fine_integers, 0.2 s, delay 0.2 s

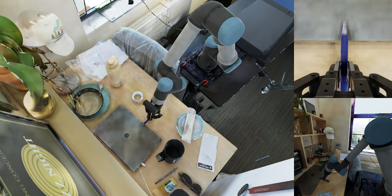R 614 52 40, 41 4 -91, 10 -100 0, 11. Camera 935 387 1208, -30 -34 -89, -75 67 0
61383,5217,4016,-30479,-1459,-6600,1078

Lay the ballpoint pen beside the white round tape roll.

61347,5045,4311,-30460,-1452,-6623,0
